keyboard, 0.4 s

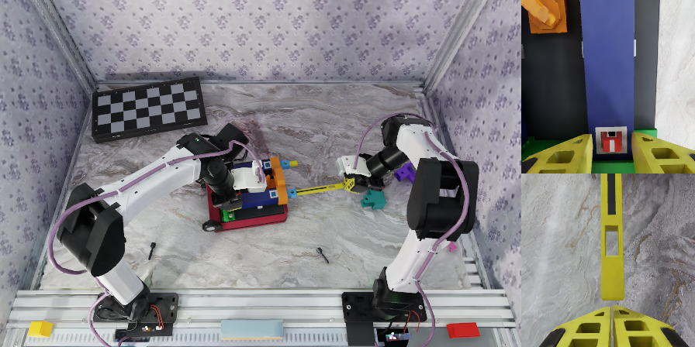R 236 872 469, -56 83 -10, -17 0 99, 0. L -67 833 415, 25 97 5, 17 1 -99, 23. Camera 953, 0 86 50, 100 0 0

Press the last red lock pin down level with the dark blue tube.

L> d3 r16 w2 j1
